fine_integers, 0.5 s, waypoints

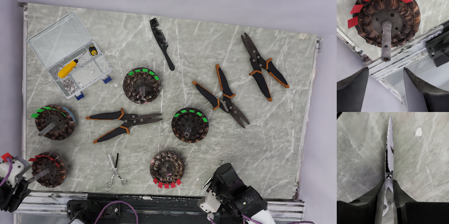R 140 -179 23, -27 22 -94, 67 74 -2, 11. L 159 491 158, 3 -24 -97, -48 -86 20, 52. Camera 477 96 804, -10 -8 -99, 5 -100 8
13957,-17877,2270,-10080,-26088,-1556,1110,15915,49133,15845,28214,-7131,1235,5216

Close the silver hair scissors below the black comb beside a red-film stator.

14322,-17629,3239,-10144,-26233,-1751,0,15887,49081,15789,28271,-7123,1226,5169
